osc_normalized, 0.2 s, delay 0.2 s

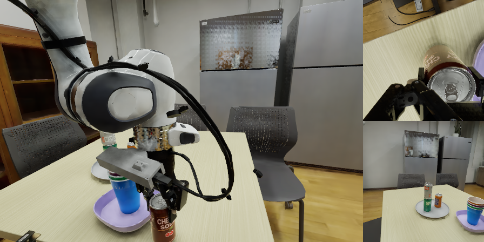R 321 -180 78, 0 0 -100, 34 94 0, 59. Camera 1 -317 384, 94 23 -26, 23 -97 -4

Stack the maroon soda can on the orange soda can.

[0.012, 0.004, 0.306, 0.000, 0.000, 0.000, 0.57]
